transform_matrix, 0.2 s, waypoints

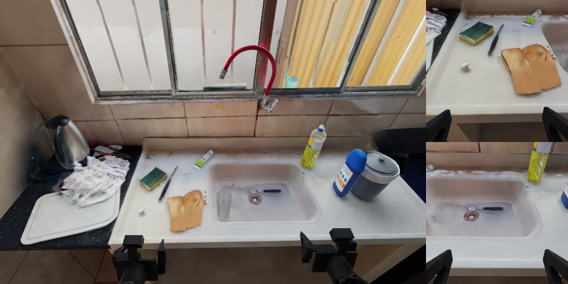R 454 -249 237, 95 1 -33, 1 -100 1, 89. L 437 254 215, 92 1 -38, 1 -100 -1, 89. Base. Camera 154 62 843, 77 0 -64, 0 -100 0
right matrix: 0.327 0.015 0.945 0.454 0.012 -1.000 0.012 -0.249 0.945 0.007 -0.327 0.237; gripper: 0.089
left matrix: 0.383 0.010 0.924 0.437 -0.007 -1.000 0.014 0.254 0.924 -0.012 -0.383 0.215; gripper: 0.089
base: 0.000 0.000 0.000

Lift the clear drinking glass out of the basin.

right gripper: 0.090
base: 0.009 0.005 0.001
